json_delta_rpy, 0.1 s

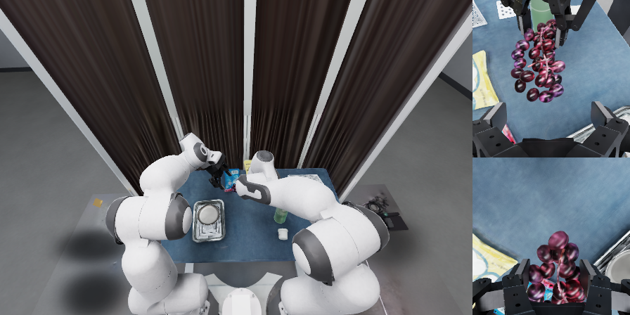R 480 -42 211, 11 15 -98, -70 72 3, 48. L 517 85 248, -20 -55 -81, -94 34 0, 85. Camera -105 2 1150, 66 3 -75, 1 -100 -3

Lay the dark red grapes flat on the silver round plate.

{"right": {"position": {"x": -0.5, "y": 1.6, "z": -0.7}, "grip": 0.09}}
